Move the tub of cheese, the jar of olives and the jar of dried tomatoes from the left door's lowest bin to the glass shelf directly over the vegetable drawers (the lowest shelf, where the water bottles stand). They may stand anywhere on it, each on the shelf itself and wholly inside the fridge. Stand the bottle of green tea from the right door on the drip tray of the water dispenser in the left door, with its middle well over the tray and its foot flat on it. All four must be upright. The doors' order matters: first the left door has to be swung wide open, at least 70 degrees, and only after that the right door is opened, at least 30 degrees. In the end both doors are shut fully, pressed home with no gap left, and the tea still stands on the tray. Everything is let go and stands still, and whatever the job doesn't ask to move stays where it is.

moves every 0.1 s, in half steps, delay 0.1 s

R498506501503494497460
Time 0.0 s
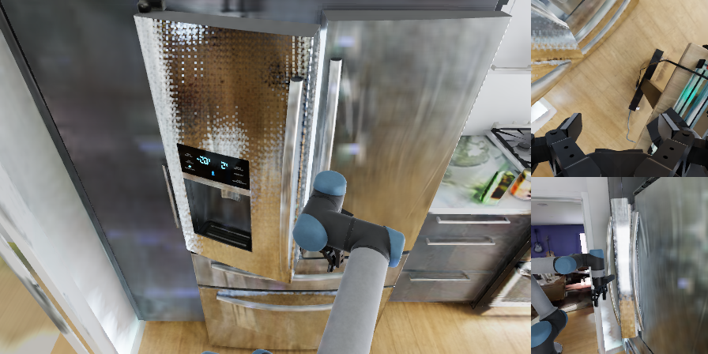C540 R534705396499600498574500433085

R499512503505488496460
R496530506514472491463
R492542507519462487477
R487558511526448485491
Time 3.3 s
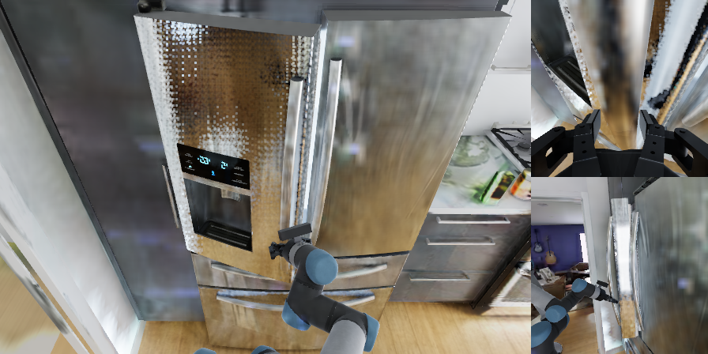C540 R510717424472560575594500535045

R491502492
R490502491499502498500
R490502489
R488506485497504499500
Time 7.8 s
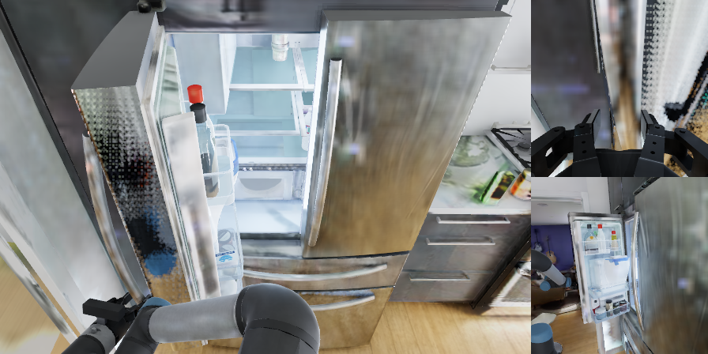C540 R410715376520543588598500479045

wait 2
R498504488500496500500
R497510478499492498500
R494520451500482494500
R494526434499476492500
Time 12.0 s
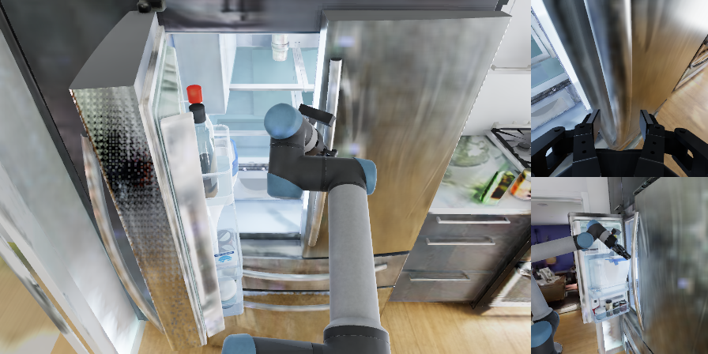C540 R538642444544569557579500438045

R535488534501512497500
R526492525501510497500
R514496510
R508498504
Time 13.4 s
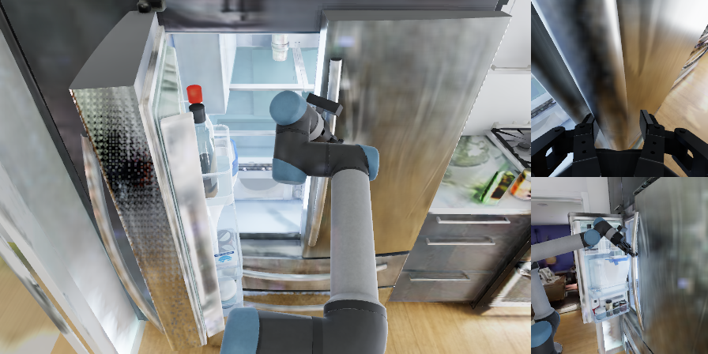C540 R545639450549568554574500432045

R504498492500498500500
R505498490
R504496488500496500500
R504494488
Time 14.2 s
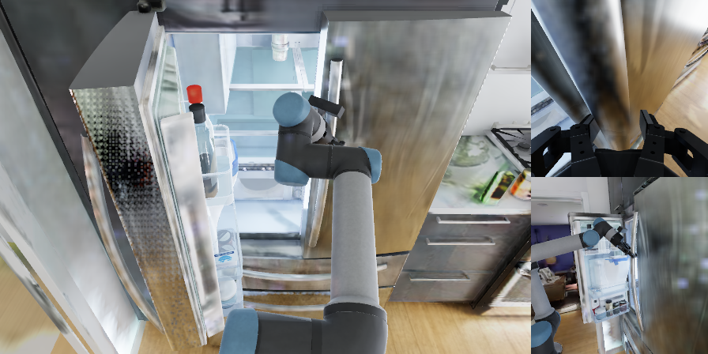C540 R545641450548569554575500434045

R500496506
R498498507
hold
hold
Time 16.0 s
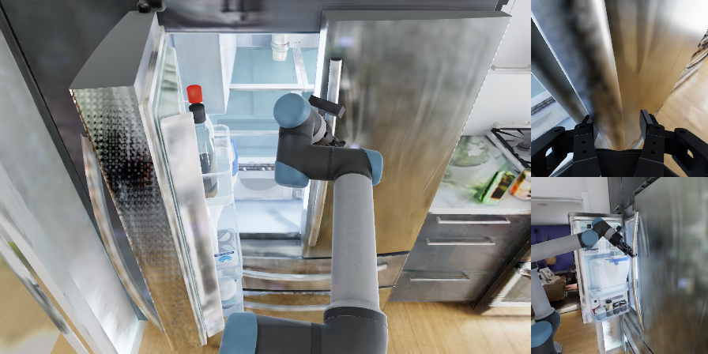C540 R545640449547569555576500435045

R503500497
R503500497
R503500497
R503500497
R503500497
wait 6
R502500493
R505500490
R505500490
R504500494
R503500497
hold
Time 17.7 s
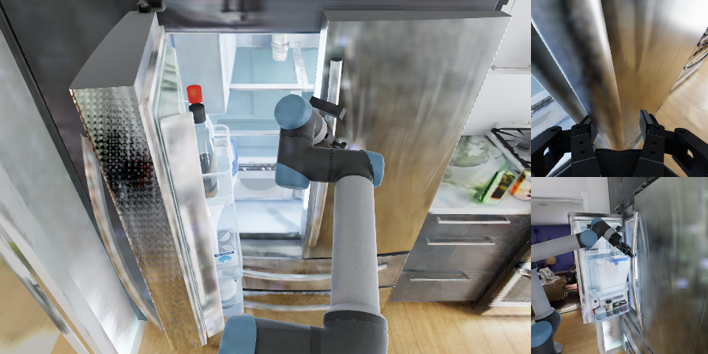C540 R545640448547569555576500435045

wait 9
R504500494
R504500492498500501500
R506498492
R506498492
R507498489500498500500
R507498485
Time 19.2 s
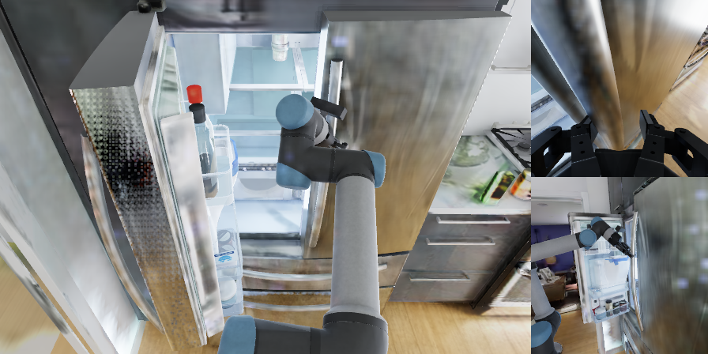C540 R545640447546570555576500436045

R507498483500496500500
R507496483
R507496483500496500500
R508496480500496500500
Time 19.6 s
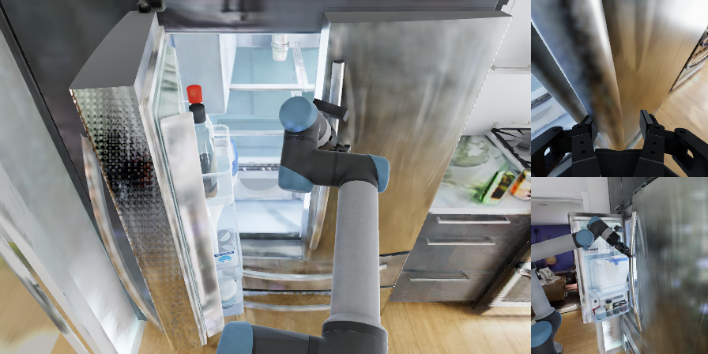C540 R546640444545570556578500437045

R508496480500494500500
R508496480
R510496480500496500500
R511496477500494500500
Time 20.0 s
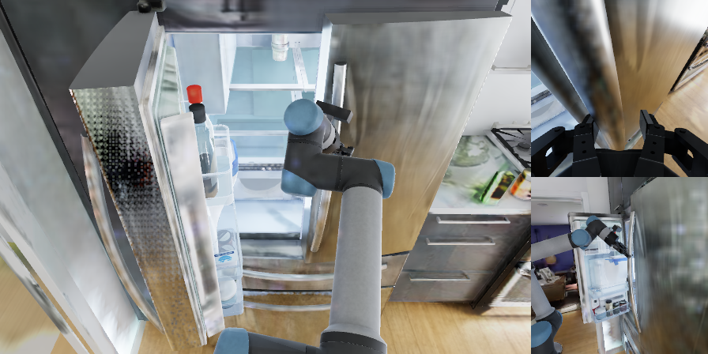C540 R547640441542570557580500440045

R512494475500492500500
R514490472500492500500
R523484456498486501500
R530480441496478501500
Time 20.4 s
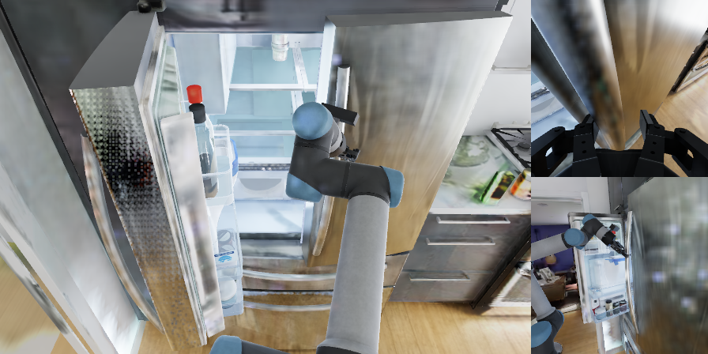C540 R549638437539571559583500445045

R546476419496470501500
R554474410498468501500
R560478410498470501500
R560484416500472500500
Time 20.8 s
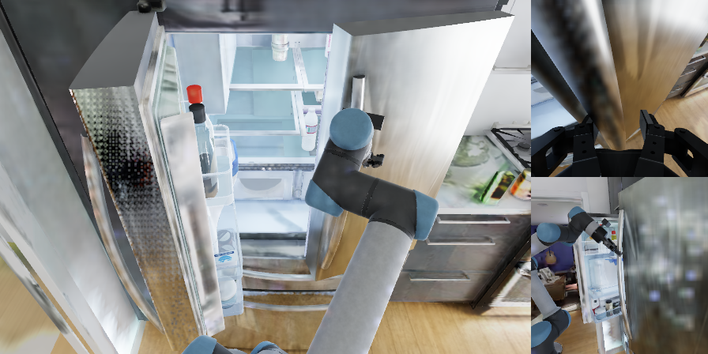C540 R557634422527572564592500461045

R559488427500476500500
R557486432502478499500
R554490441500480500500
R555492443500482500500
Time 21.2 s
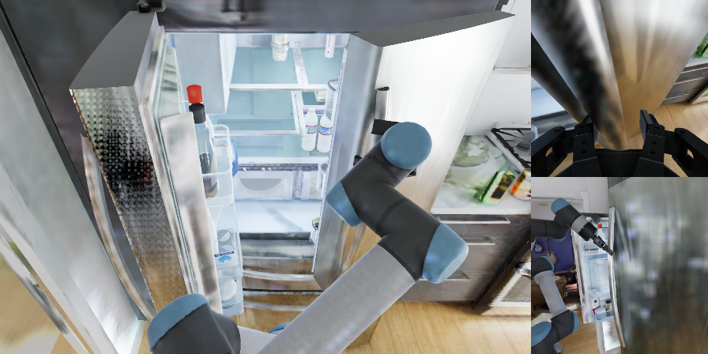C540 R567632409516572567597500476045

R558500446502484499500
R563506444502486499500
R572514444502484499500
R578516444502484499500
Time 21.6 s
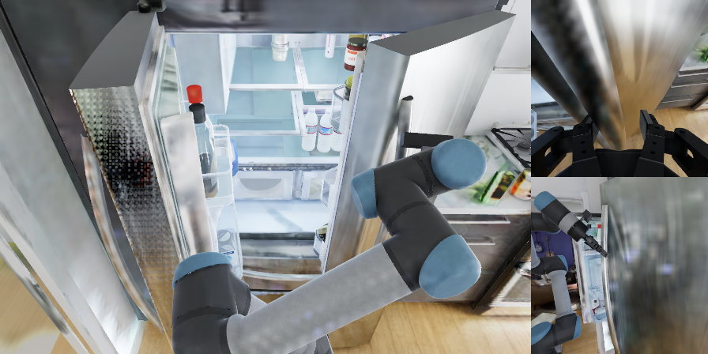C540 R578632398509572569599500487045

R592520441504484499500
R603520437504484501500
R616522439506484500500
R622524441507484502500
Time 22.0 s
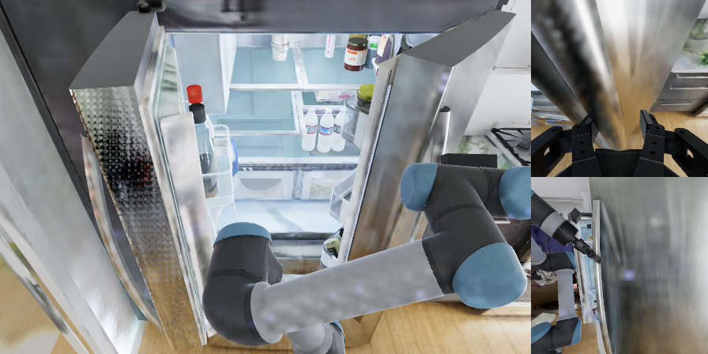C540 R594636387502570571600500497045

R627524450509486501500
R629524456509486501500
R626520465511488501500
R619516472513490500500
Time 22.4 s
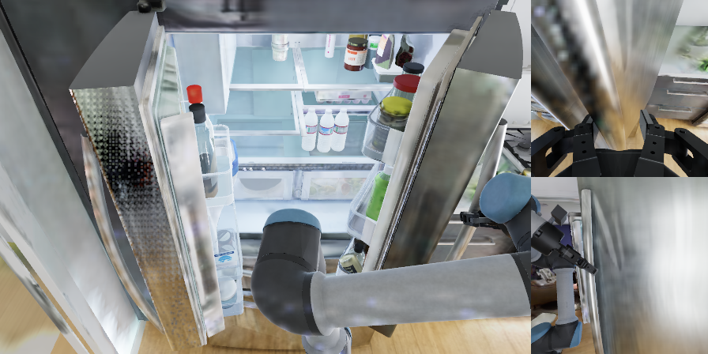C540 R617640378495567574600500507045

R604510481511492502500
R593508487511494501500
R576508493509496501500
R566506496507496502500
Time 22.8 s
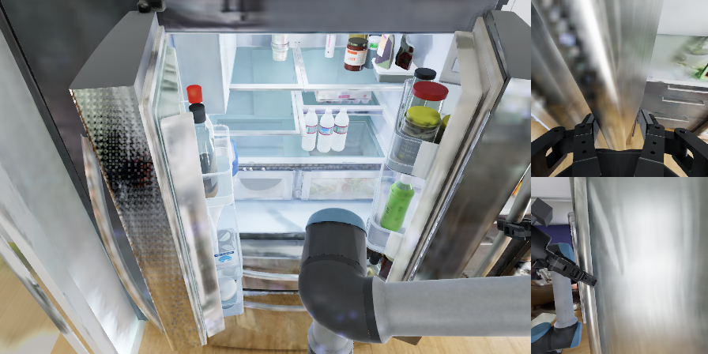C540 R635642375490561578599500512045

R552506497505496502500
R544504500
R534504501504498501500
R530502502
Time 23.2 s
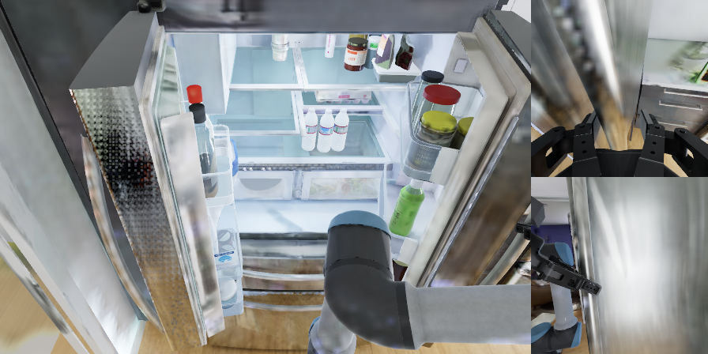C540 R644643375488559580599500514045

R523504500504498501500
R520502502
R515502501502496499500
R513500502
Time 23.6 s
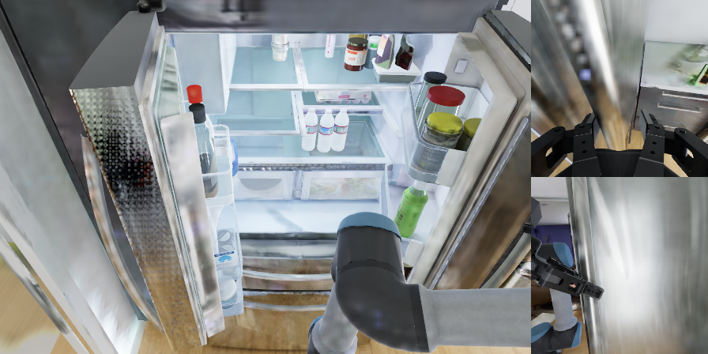C540 R648643375487558581599500515045

R509502501
R505502502
R504502501
R503502501
R503502501
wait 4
R502506489
R502510476499500503500
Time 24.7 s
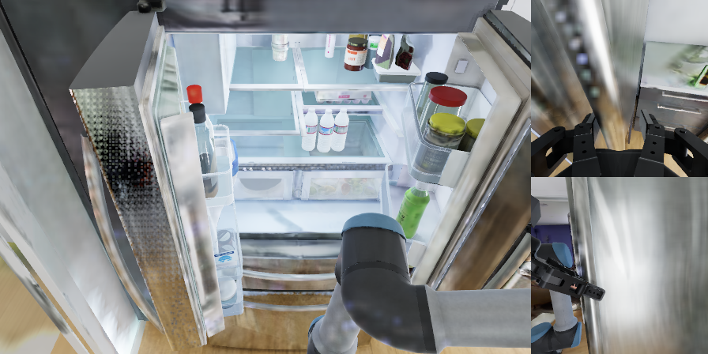C540 R649643375487558581599500517045

R500518449496500501500
R496520434
R480526435
R463526447
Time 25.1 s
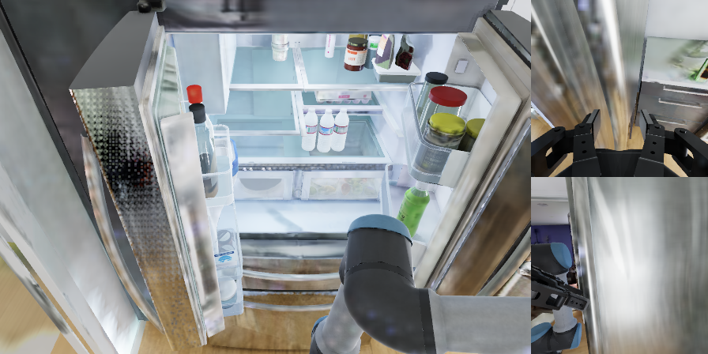C540 R649646366486559580599501517045

R426536464504498501500
R404542472506498500500
R374552478509500501500
R363556475510500499500
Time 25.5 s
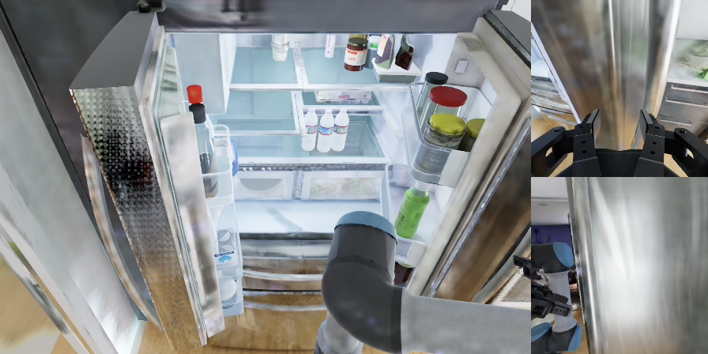C540 R636653359485556581598501518045

R352558481510498499500
R353560485508494499500
R353560504504486499540
R354560518501478497540
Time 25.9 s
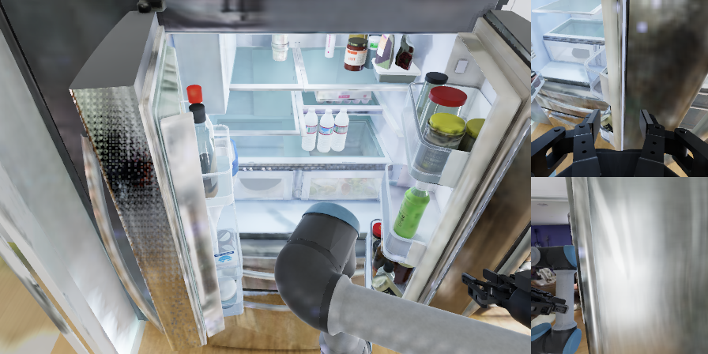C540 R610664356483551584598500520046

R357556545496464495538
R362556560494458496526
R367554573491450492515
R367554575491450492500
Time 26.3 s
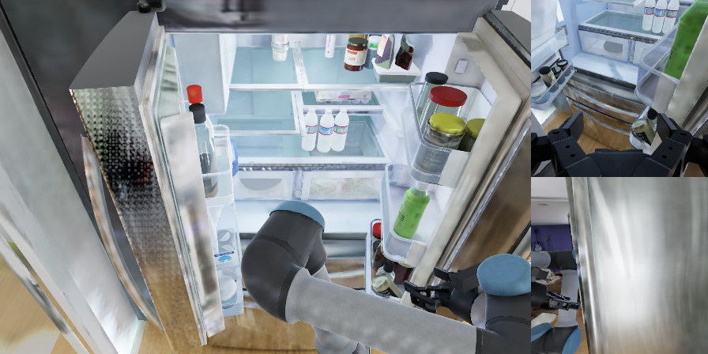C540 R584675365466554577591498541083

R368554577490448491500
R368554577490450491500
R369554575492450490500
R369554575492450490500
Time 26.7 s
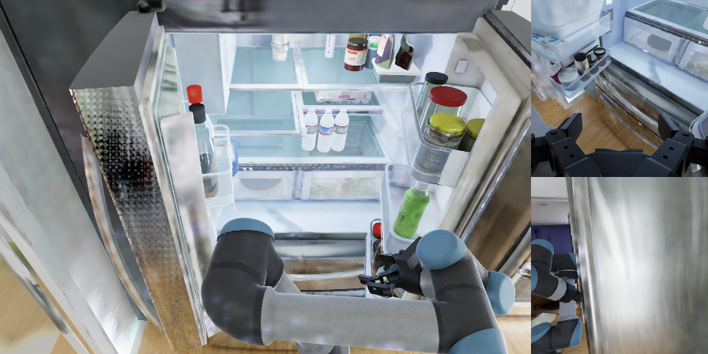C540 R560685379447560559573497569085

R369554575494448489500
R367554575494448487500
R372556578496446489500
R375558581497446491500
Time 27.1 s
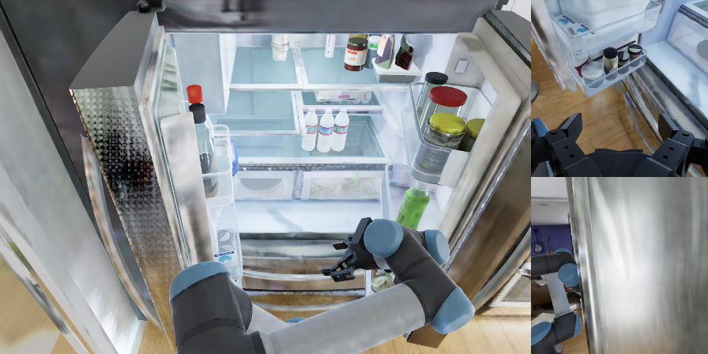C540 R536695393435567537546495589085

R384560588496438495500
R391562595497434497500
R403564601496428501500
R409564603496426501500
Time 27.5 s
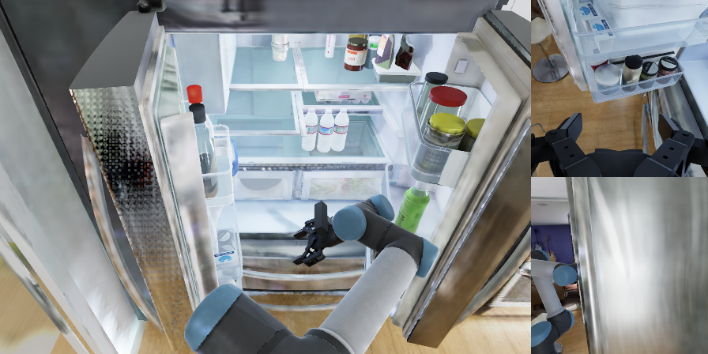C540 R515706410428569508507496600085

R414564606494426502500
R414564608496428501500
R417566609494440508500
R419568610493450511500
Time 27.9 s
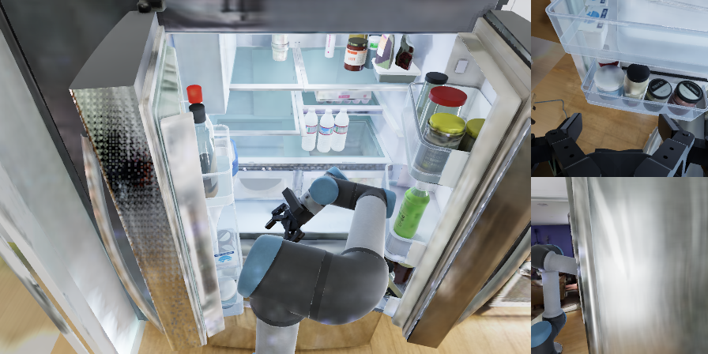C540 R499718430432568473462498592085

R423572613489464517500
R425574615486474520500
R431570608484482520500
R437566600484486520500
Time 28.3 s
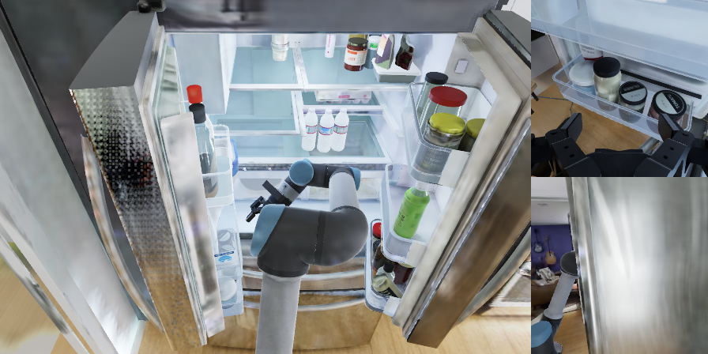C540 R483733453433556452441499581085

R449552581486490515500
R459544567490492514500
R474528543494494508500
R483520529496496506500
